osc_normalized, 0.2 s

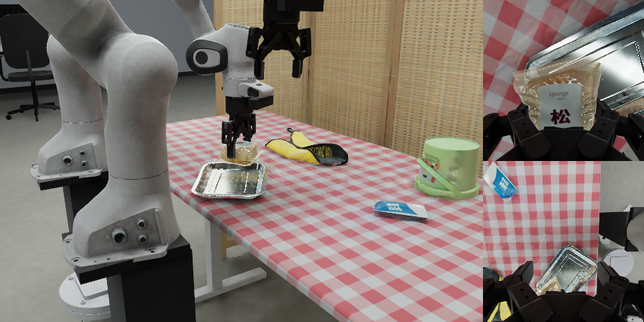R 319 -241 302, -4 1 -100, -100 0 4, 85. L 355 1 66, -2 0 -100, -87 -50 2, 75. Camera -236 -1075 444, 46 83 -31, 87 -49 -1

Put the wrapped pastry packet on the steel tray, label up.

[0.000, 0.000, 0.000, 0.000, 0.000, 0.000, -1.00, -0.094, -0.109, -0.026, 0.001, 0.002, -0.006, -0.78]
